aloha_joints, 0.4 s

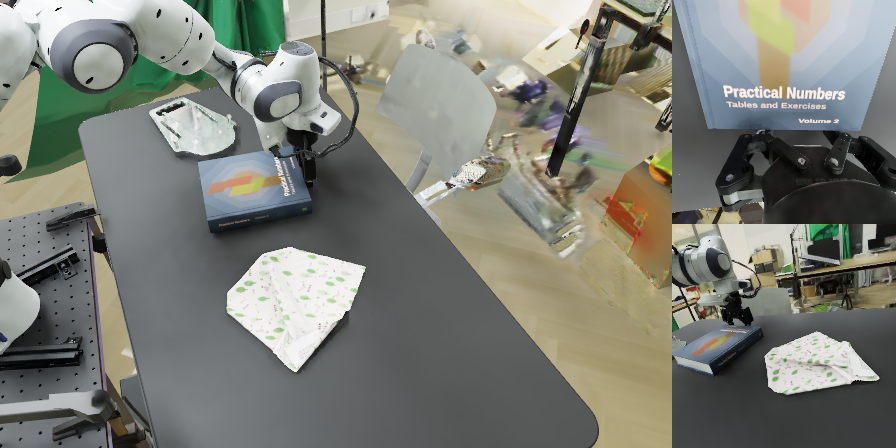R joints 15 52 3 -87 -2 139 23, 671 217 10, 0 1 -100, 8 100 1, 88. Camera 384 -771 909, 24 65 -72, 94 -35 0
[0.259, 0.913, 0.060, -1.510, -0.041, 2.426, 0.402, 1.00]

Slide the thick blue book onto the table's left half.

[0.280, 0.728, 0.075, -1.857, -0.058, 2.574, 0.398, 1.00]
